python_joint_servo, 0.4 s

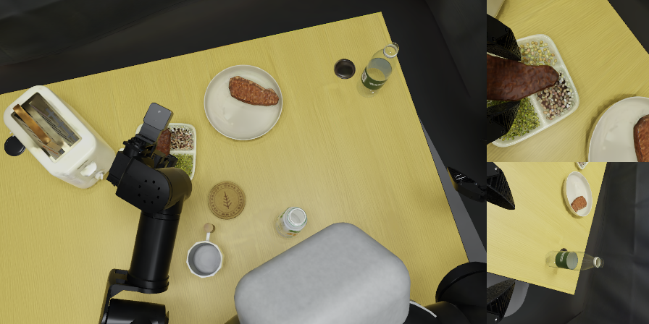R joints 32 -9 -60 -140 -1 44 79, 268 -441 236, 74 32 -60, 40 -92 0, 92. L joints -18 12 -23 -101 -64 75 -78, 479 197 62, 34 -14 -93, -65 -75 -12, 57. Camera 158 59 1127, 22 -6 -97, -25 -97 0
right.servo_j([0.558, -0.152, -1.041, -2.439, -0.021, 0.766, 1.376])
right.gripper.move(0.092)
left.servo_j([-0.306, 0.211, -0.408, -1.766, -1.118, 1.316, -1.368])
left.gripper.move(0.057)

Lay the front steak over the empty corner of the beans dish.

left.servo_j([-0.254, 0.211, -0.351, -1.804, -1.169, 1.361, -1.379])
left.gripper.move(0.015)
